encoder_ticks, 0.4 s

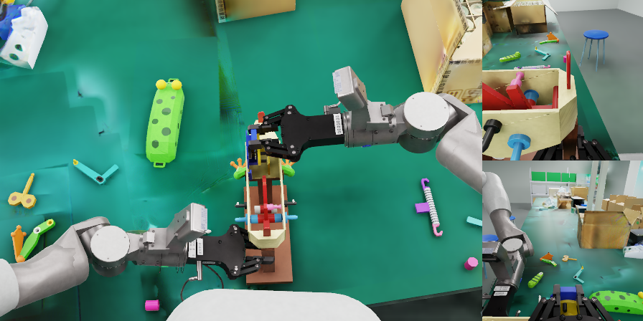R joints 68 43 -89 -75 72 -19 54, 468 -1 245, 1 100 -8, 100 -1 2, 20. L joints -66 50 113 -95 -56 -26 -28, 325 -8 96, -2 -97 -26, -100 2 0, 17. Camera 7 -6 1010, 48 3 -88, -4 -100 -6
2822,2541,1034,1200,2867,1836,2659,20,1299,2620,3333,962,1414,1758,1726,17

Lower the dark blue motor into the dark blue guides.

2819,2539,1030,1202,2864,1838,2658,6,1299,2620,3333,962,1414,1758,1726,4
